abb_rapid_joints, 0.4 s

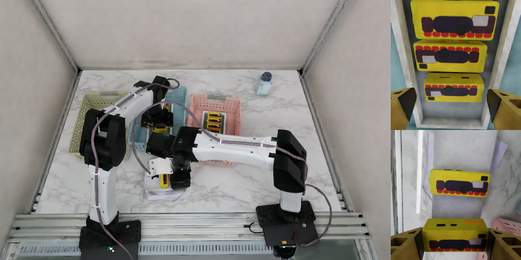R joints 68 110 92 -65 -3 -27, 150 64 106, 1 14 -99, 100 6 2, 60. L joints -24 124 98 -59 -2 -20, 396 127 39, 8 -1 -100, -8 -100 0, 72. Camera -118 41 856, 50 -7 -86, -11 -99 1
T_ROB_R: MoveAbsJ [67.9,110.2,92.5,-64.7,-2.7,-27.1], vmax, fine, tool0;
T_ROB_R: g_MoveTo 59.8;
T_ROB_L: MoveAbsJ [-24.0,124.1,98.0,-59.3,-2.2,-20.0], vmax, fine, tool0;
T_ROB_L: g_MoveTo 71.8;

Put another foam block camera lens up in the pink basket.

T_ROB_R: MoveAbsJ [63.1,94.6,86.9,-60.6,-1.9,-14.3], vmax, fine, tool0;
T_ROB_R: g_MoveTo 48.7;
T_ROB_L: MoveAbsJ [-23.9,105.1,97.5,-58.8,-2.2,-20.0], vmax, fine, tool0;
